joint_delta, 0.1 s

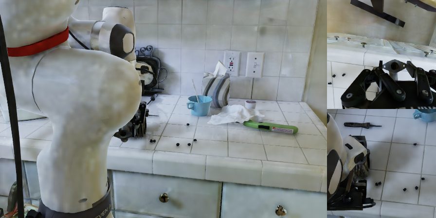R joints -12 -13 28 -162 10 150 -10, 349 81 69, -1 0 -100, -26 96 0, 59. Camera -369 -282 429, 89 30 -34, 32 -95 0

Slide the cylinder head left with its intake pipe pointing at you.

R499522512519488506519460
